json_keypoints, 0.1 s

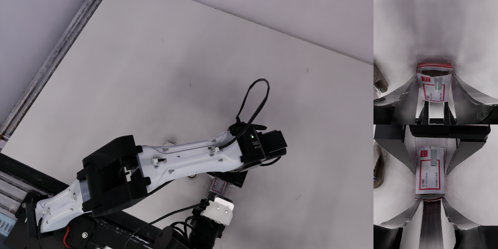R 210 -44 20, 93 0 -36, 1 -100 2, 22. L 274 -42 14, 5 2 -100, 0 -100 -2, 37. Camera 143 11 759, 29 12 -95, 40 -92 1
{"right": {"points": [97.5, -44.3, 62.7, 209.4, -23.0, 19.3, 209.8, -65.3, 20.4]}, "left": {"points": [267.3, -44.0, 133.6, 273.6, -70.5, 13.2, 273.5, -13.1, 14.3]}}

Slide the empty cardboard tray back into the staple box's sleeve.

{"right": {"points": [97.5, -44.3, 62.7, 209.4, -23.0, 19.4, 209.8, -65.2, 20.4]}, "left": {"points": [267.3, -44.0, 133.7, 273.6, -68.0, 13.3, 273.5, -15.5, 14.3]}}
